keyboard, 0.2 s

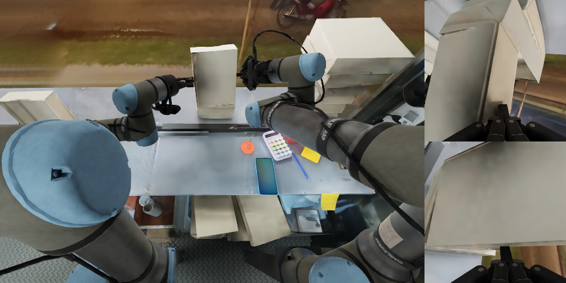R 104 509 607, -59 56 58, -10 -77 64, 0. L -90 509 578, 52 44 73, -85 34 40, 0. Camera 737, -1 87 49, 100 1 0

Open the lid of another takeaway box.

R> a1 s1 L> d1
